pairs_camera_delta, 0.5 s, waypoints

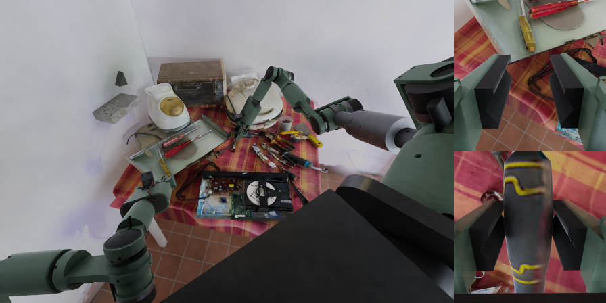R 47 -84 1060, -38 67 63, -18 -73 66, 32. L -203 91 644, -16 -14 98, 95 -29 11, 29. Base. Head -32 48. Camera 804, 0 -67 -75

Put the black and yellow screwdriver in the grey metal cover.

R: position x=-14 y=-72 z=-91 rotation rx=+2.0 ry=-4.3 rz=-8.4 grip=-32 | L: position x=+0 y=+0 z=+0 rotation rx=+0.3 ry=+0.3 rz=+0.0 grip=+2 | base forward=+0 left=+0 turn_left=-0.1 | head pan=+0.2 tilt=+0.0
